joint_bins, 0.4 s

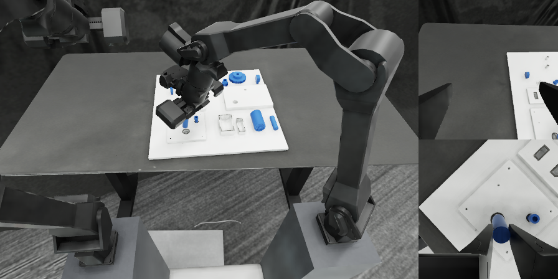R joints 45 108 81 -42 -3 -1, 300 60 86, 22 28 -93, 72 -69 -4, 13. L joints -1 71 73 -43 0 0, 357 245 276, 75 -1 -66, -1 -100 0, 86. Camera -171 32 533, 65 -4 -76, -8 -100 -1

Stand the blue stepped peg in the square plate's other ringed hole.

128 130 121 137 129 128 19 128 128 128 128 128 128 255
